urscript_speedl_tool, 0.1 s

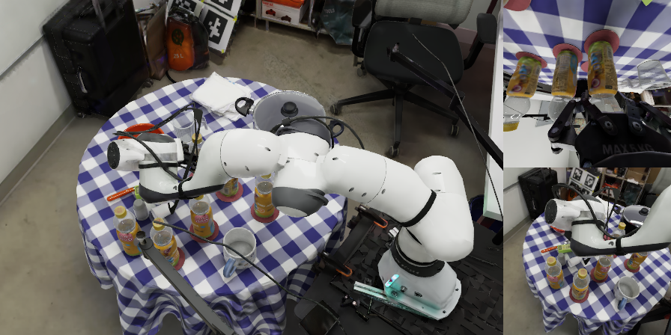R -161 1145 939, 56 64 53, -69 0 73, 59. Camera 1276, 0 79 61, 100 0 0

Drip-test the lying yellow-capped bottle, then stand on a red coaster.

speedl(in_tool([-0.002, 0.003, 0.002, 0.01, -0.01, 0.02]), a=5)
rq_move(198)
